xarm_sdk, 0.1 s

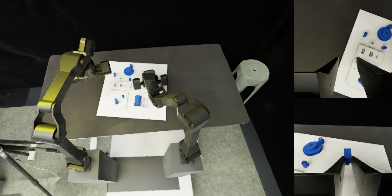R 439 -98 81, 91 7 -41, 8 -100 1, 9. L 389 179 188, 42 6 -91, 19 -98 3, 31. Camera -115 -49 865, 47 -3 -88, -8 -100 0
right.set_servo_cartesian([438.9, -97.6, 81.4, 179.2, -65.8, 5.2])
right.set_gripper_position(88)
left.set_servo_cartesian([389.4, 178.7, 188.0, 178.2, -25.1, 11.9])
left.set_gripper_position(305)

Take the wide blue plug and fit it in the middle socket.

right.set_servo_cartesian([434.2, -84.6, 83.4, 179.2, -65.7, 6.7])
right.set_gripper_position(0)
left.set_servo_cartesian([392.3, 171.9, 182.2, 178.4, -23.1, 12.6])
left.set_gripper_position(319)
